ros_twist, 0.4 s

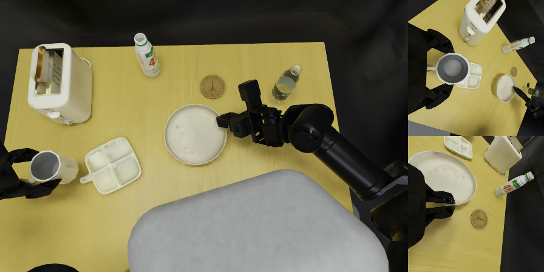R 430 -42 60, 40 48 -78, 48 -83 -27, 3. L 263 440 174, 30 -40 -87, -80 -60 0, 80. Camera 150 22 891, 25 -1 -97, -4 -100 0

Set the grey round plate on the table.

right_twist: {linear: {x: 0.007, y: 0.000, z: -0.055}, angular: {x: 0.00, y: -0.01, z: 0.00}}
right_gripper: {position: 0.000}
left_twist: {linear: {x: 0.000, y: 0.000, z: 0.000}, angular: {x: 0.00, y: 0.00, z: 0.00}}
left_gripper: {position: 0.039}
